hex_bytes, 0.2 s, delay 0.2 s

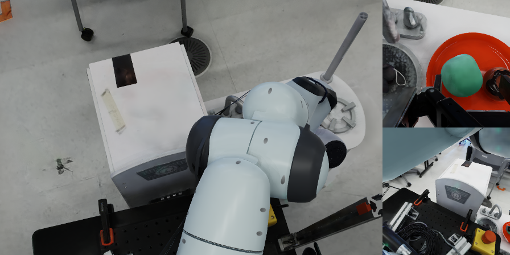R 296 1181 506, -9 81 57, 92 -15 36, 75. Camera 910, 0 92 39, 100 0 0

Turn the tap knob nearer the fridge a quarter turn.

82E6D284588F79C9C425C
